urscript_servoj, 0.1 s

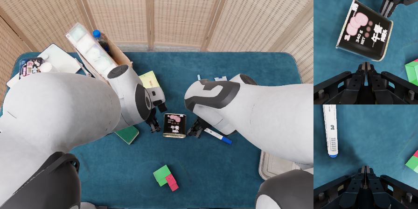R joints 21 9 -13 -151 41 140 39, 350 -143 47, -24 36 -90, -88 31 36, 1. L joints -29 15 2 -141 -48 142 40, 361 -7 48, -26 -37 -89, -89 -27 37, 1. Camera 152 -12 847, 36 2 -93, 5 -100 0
servoj([0.3662, 0.1641, -0.2210, -2.6271, 0.7221, 2.4423, 0.6793]) # right
rq_move(251) # right
servoj([-0.5135, 0.2676, 0.0344, -2.4673, -0.8419, 2.4804, 0.7029]) # left
rq_move(251) # left

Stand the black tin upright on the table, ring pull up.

servoj([0.3792, 0.1938, -0.1980, -2.5938, 0.7382, 2.4423, 0.6906]) # right
rq_move(255) # right
servoj([-0.5398, 0.2938, 0.0176, -2.4364, -0.8410, 2.4930, 0.6451]) # left
rq_move(254) # left
